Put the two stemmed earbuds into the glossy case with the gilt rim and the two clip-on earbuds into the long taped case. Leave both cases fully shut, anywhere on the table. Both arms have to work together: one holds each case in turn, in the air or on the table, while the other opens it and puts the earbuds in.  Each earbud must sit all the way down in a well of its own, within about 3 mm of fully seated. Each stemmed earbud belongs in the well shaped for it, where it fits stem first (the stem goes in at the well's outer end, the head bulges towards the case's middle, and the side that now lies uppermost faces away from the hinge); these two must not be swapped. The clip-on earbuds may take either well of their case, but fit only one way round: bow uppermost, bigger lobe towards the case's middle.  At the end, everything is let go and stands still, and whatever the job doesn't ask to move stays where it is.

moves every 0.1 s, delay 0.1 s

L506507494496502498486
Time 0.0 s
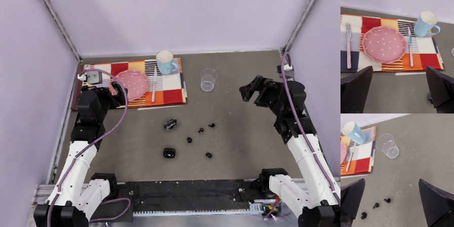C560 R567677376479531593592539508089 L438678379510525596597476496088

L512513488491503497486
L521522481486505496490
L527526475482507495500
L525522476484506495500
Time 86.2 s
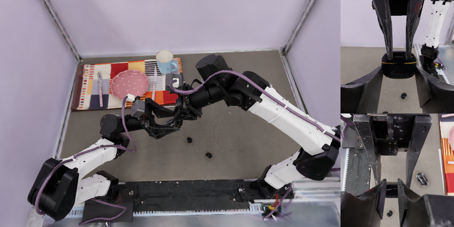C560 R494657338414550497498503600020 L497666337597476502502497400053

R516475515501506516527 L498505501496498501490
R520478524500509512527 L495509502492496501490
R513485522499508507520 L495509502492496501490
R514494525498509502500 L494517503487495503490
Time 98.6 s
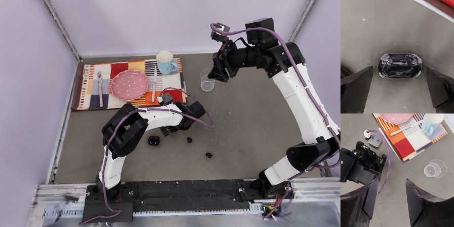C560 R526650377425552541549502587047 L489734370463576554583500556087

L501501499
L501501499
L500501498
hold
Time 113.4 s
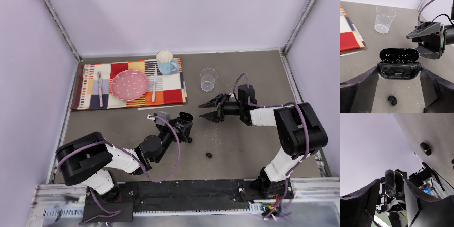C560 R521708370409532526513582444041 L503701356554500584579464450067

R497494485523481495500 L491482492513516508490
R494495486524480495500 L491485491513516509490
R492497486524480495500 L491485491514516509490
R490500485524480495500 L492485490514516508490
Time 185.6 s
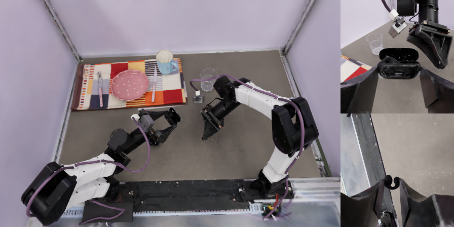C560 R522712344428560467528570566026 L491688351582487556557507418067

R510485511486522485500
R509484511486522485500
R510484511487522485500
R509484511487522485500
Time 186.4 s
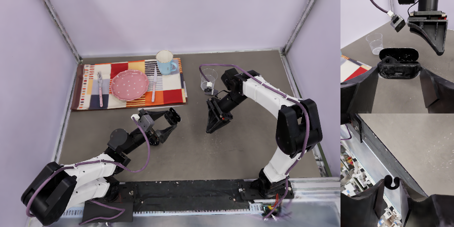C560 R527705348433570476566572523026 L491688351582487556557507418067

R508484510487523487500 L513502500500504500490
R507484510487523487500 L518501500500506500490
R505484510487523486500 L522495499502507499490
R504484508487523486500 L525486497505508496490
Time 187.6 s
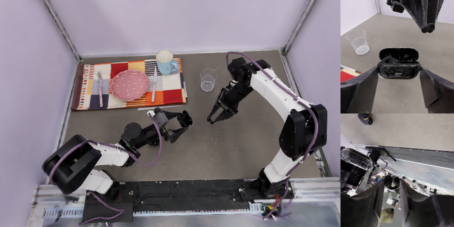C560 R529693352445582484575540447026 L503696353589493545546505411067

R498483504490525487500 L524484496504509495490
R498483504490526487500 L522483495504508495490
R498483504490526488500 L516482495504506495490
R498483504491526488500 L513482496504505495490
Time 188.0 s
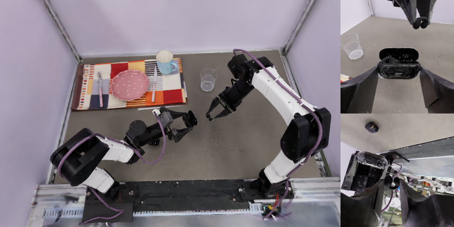C560 R528689352449585487564527429026 L507696353591493541541506409067

R496484503492526487500 L510484497503504495490
R493485502493526485500 L510484497503503495490
R490490499497520484500 L510485497503503495490
R489494499500515485500 L509484498503503496490
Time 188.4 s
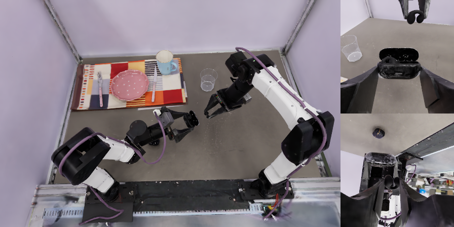C560 R526684352456589489546512412026 L508696352592492539539506408067

R491499500503510486500 L508486499502503496490
R494500502504508488500 L504491499501502498490
R496500504505506489500 L502497498
R496500504506505491500 L501501498
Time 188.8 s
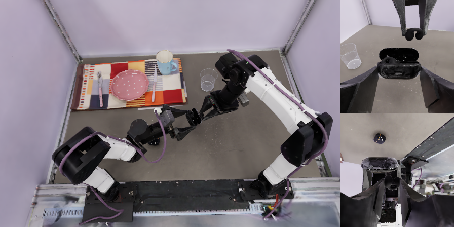C560 R522683350465593491539506408026 L510692352592487537538507408067

R495500504506503491500
R494501503506502492500
R495500505506502493500
R498501506505502494500
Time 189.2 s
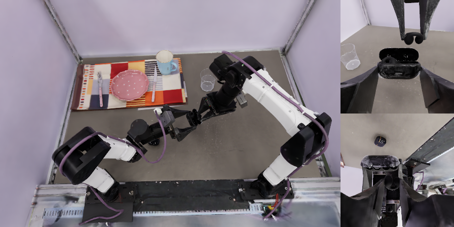C560 R519683348469595494537506407026 L511692352592487536537507407067

R500500507505501495500
R500500508505501496500
R500499507504500497500
R500500506504500497500
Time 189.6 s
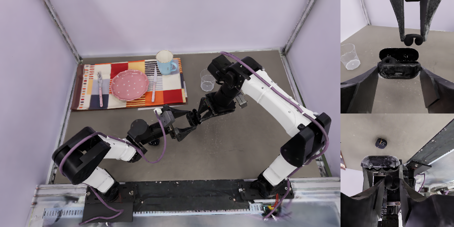C560 R519684349471596495535506407026 L511692352592487536537507407067

R500500505503499497500
R500502504502499498500
R500503502
R500504501
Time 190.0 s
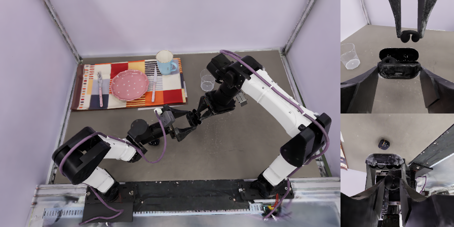C560 R519683350473596499536509407026 L511692352593488536537507407067

R500503500
R500502499
hold
hold
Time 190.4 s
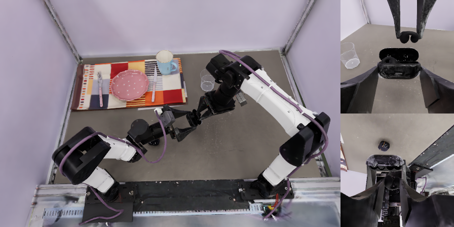C560 R519683350474596499536508407026 L511692352593488536537506407067

hold
R498503499498500503500
R497506498497499506500
R495510497495499511500
R493510498494499515500
R492503500497499516500
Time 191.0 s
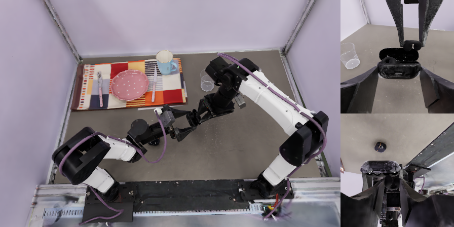C560 R519686349473596495536505407026 L511692352593488536537507407067

R491497502500499516500
R492495501501499515500 L499498500
R493495500501499513500 L500497500
R494496500501499510500 L499497500
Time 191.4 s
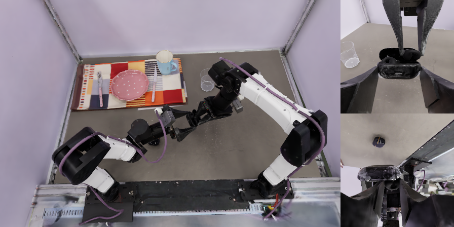C560 R517690349463592489536503407026 L511693352593489536537506407067

R494498501502499508500 L499497500
R496498501502500506500 L500497500
R497499501502500505500 L500497500
R499498501502500504500 L500496500
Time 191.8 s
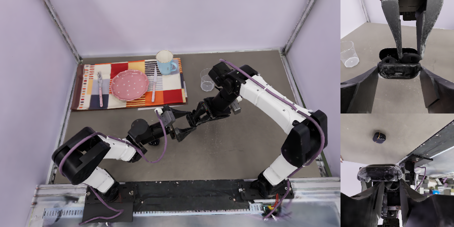C560 R516691349458590488536505407026 L511693352593489536537506407067

R500497501502501503500 L500496500
R501497501502501503500 L500496500
R502497501502501503500 L500496500
R502497501502501503500 L500496500
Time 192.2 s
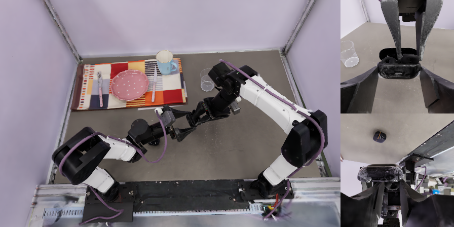C560 R515691349458590489536505407026 L511693352593490536537506407067

R502497501501501503500 L500496500
R501497500 L500496500
R501497500 L500497500
hold
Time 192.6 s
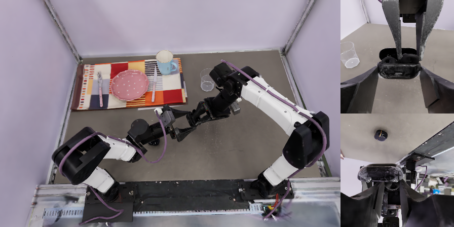C560 R515691349456589490536507407026 L511693352593489536537506407067

hold
hold
hold
hold
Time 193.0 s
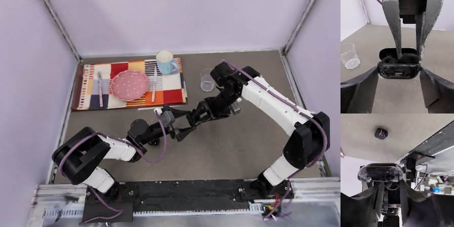C560 R515690349455588490536507407026 L511692352593488536537507407067

R501501500500500499514
R500501500500500499506
R500501501
R501501501500500499495
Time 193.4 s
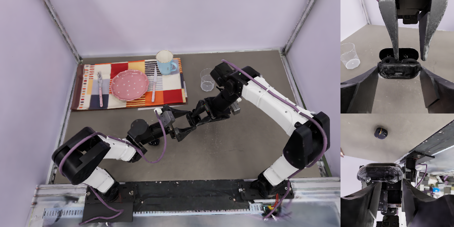C560 R515690349454588490536508407034 L511692352593488536537507407067

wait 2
R502497501
R503493501
R510482503
R516471504
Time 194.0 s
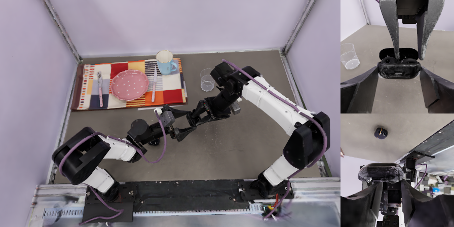C560 R516690349455588490536508407032 L511692352593488536537507407067

R516470505504493501500 L500502500
R513476503507485503500 L500506500
R506488500509478503500 L500508501
R502496500510474504500 L500508501
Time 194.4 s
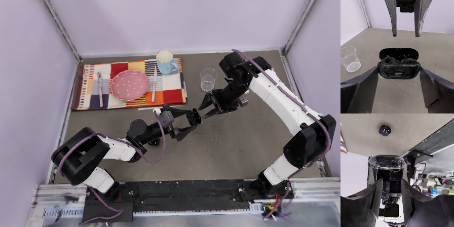C560 R521682351455589493540513409032 L511690352592485535537508407067

R498498501511472506500 L500508501
R496497502513472507500 L500508501
R495494503514472509500 L500508501
R494493502514472509500 L500507501
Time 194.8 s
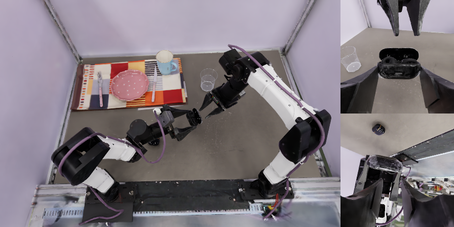C560 R523683353456589491560522423032 L511690352592486535537508407067

R493493503514472510500 L500507500
R493493503514472510500 L500506500
R492494503514472510500 L500504500
R492493503514472511500 L500503500
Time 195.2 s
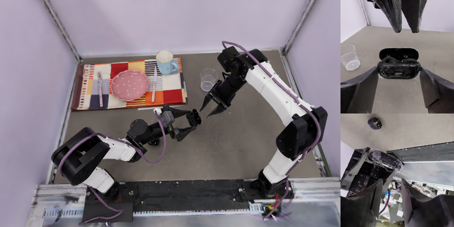C560 R523683353454588491575533443032 L511691352593487536537507407067

R492493503514472511500 L500502500
R492493503514472511500
R492493503514472511500
R492493502514472511500
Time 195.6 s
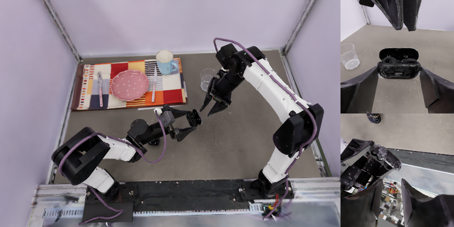C560 R523682355451587491584544468032 L511692352593488536537507407067

R491493502515472511500
R491493501515472511500
R491493502515472511500
R490493501515472511500
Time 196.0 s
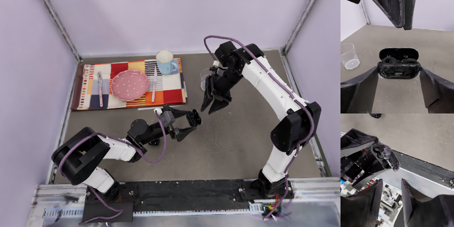C560 R523682356449586491586551494032 L511692352593488536537507407067

R490494500515472511500
R489494499515472512500
R488493498515471512500
R487493499516471512500
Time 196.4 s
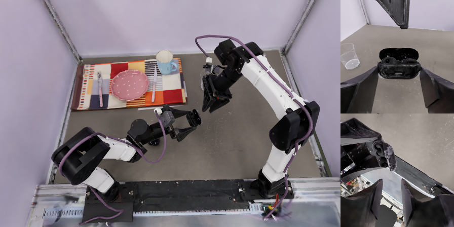C560 R523682357447584490582554521032 L511692352593488536537507407067

R486493499516471512500
R487493499516471512500
R487493499516471513500
R487493499516472513500
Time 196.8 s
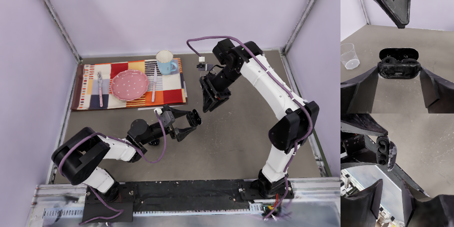C560 R523681357445583490570553547032 L511692352593488536537507407067

R487493498516472513500
R487493498517472513500
R487492497517471513500
R487491497518472513500
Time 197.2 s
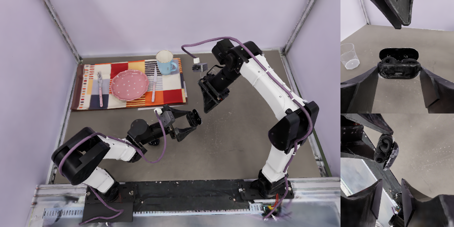C560 R523682358443581488554548569032 L511692352593488536537507407067

R487490496518472514500
R487489495518472514500
R488488494518472515500
R489488493519472515500
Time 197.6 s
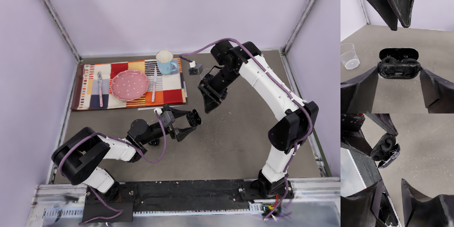C560 R523682359441580486533540585032 L511692352593488536537507407067

R489487493519472515500
R488487493520472515500
R487487494520472516500
R488489494520472516500
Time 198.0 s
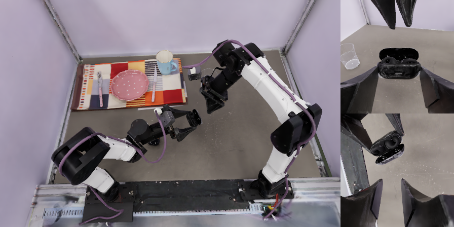C560 R523682358440578484510527596032 L511692352593488536537507407067

R487488495520473516500
R487488495520473516500
R484489495520473516500
R482490494520473516500
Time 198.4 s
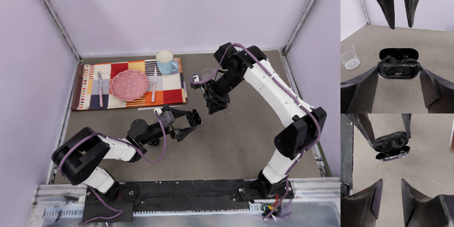C560 R524682357438577483486512598032 L511692352593488536537507407067

R476491492516479514500
R472491491511484513500
R470491491507490511500
R473491493505493510500
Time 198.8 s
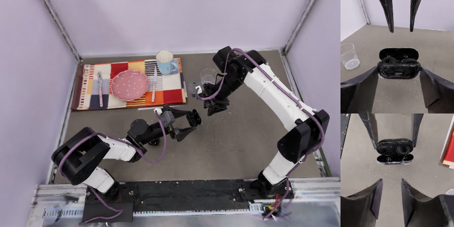C560 R521682355437576481469498595032 L511692352593488536537507407067

R476491494503495509500
R478490494502496509500
R479490493501497508500
R478491492501498508500
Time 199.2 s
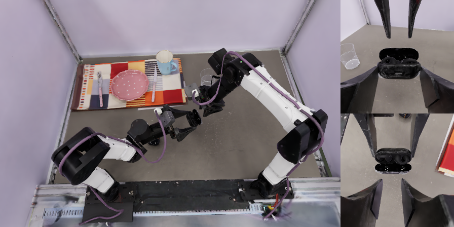C560 R517683355436575481465494594032 L511692352593488536537507407067

R480491492500499507500
R484491493500499507500
R487489495500499507500
R489489495500499507500
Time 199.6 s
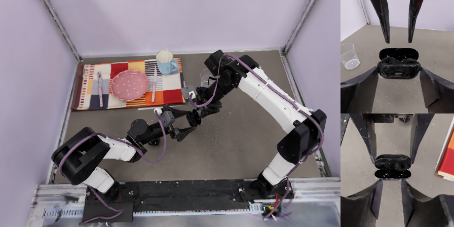C560 R515683354436574481465494593032 L511692352593488536537507407067

R489489495500499507500
R489489494500499507500
R490490494500499506500
R491492494499498505500
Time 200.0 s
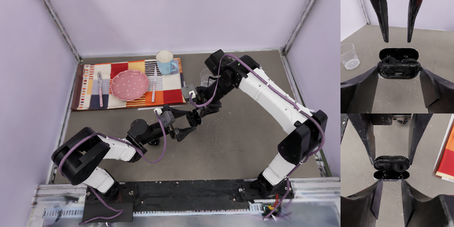C560 R514682354434573482465492593032 L511692352593488536537507407067

R494496497499499503500
R497500499
hold
hold
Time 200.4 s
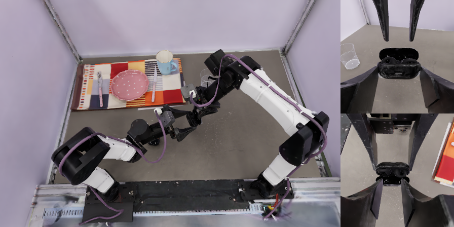C560 R512680353431570480465491593032 L511692352593488536537507407067

hold
R501502501
R501502501
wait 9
R497501499
R493501497
R488502495
R483501494
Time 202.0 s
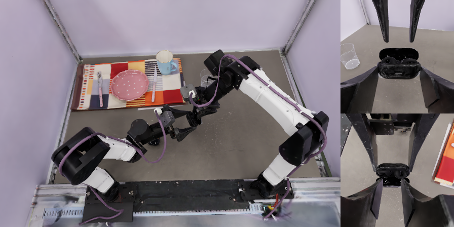C560 R511680352432570480464492593032 L511692352593488536537507407067

R483505497
R485509500
R490513504501503499500
R493516506501503499500
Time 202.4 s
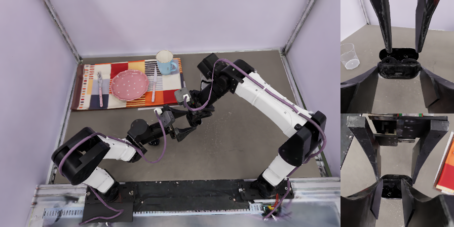C560 R507681349432569477462493592032 L511692352593488536537507407067

R495511507502503499500
R498509508502502499500
R501508508503502499500
R502508507502502499500
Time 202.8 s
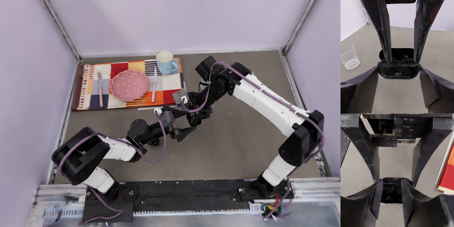C560 R506684349432569478463494593032 L511692352593488536537507407067

R505508508502502499500
R507506509503502499500
R506504510503502500500
R507504509503501500500
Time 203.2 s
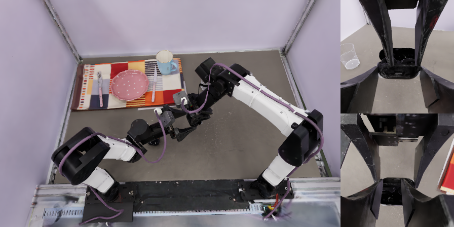C560 R506686349432570477463495593032 L511692352593488536537507407067

R506502509504501500500
R505502508504501500500
R504501506503501500500
R503501506503501501500
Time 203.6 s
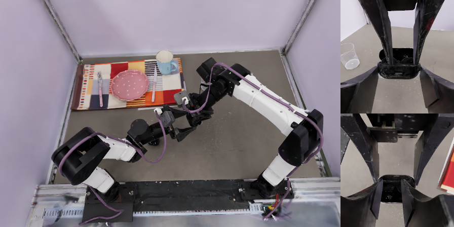C560 R507687350432570477464495593032 L511692352593488536537507407067

R503500506503501501500
R503500506503501501500
R502499505503500501500
R501498503503500501500
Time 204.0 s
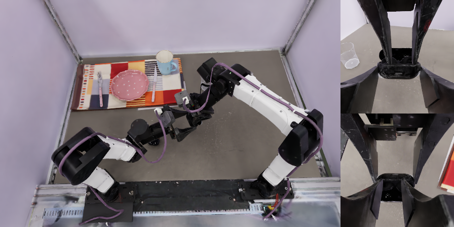C560 R508687350432570478464495593032 L511692352593488536536506407067

R501497502
R501497501
R501497501
R501497501
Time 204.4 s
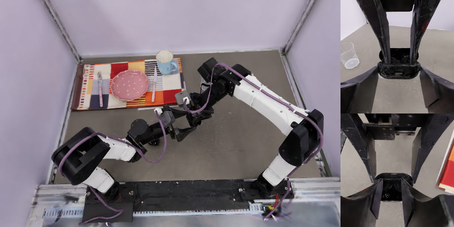C560 R508687351432570479464493593032 L511692352593488536537506407067

R501498500
hold
hold
hold
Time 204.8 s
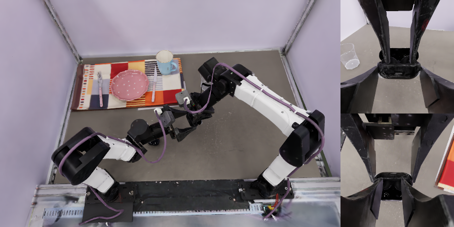C560 R508687351432570480464492593032 L511692352593488536537507407067

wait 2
R503497500
R505493501
R510488502
R513483503
R518486505501499498500
R522493505501499497500
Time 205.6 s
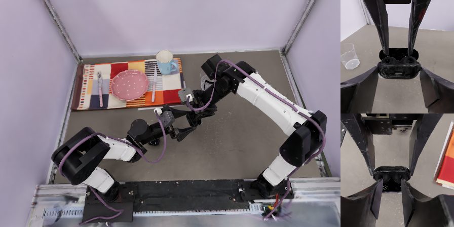C560 R511684353432570481466491593032 L511692352593488536537507407067

R524504504499498497500
R524511505499498497500
R519516504497497503500
R514520500494496508500
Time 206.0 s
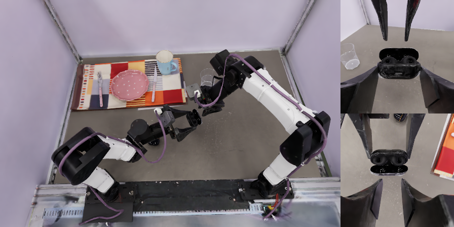C560 R518684357433572483466490594032 L511692352593488536537507407067

R506521496493496512500
R496515495494496515500
R485505494496496514500
R479497493498496511500
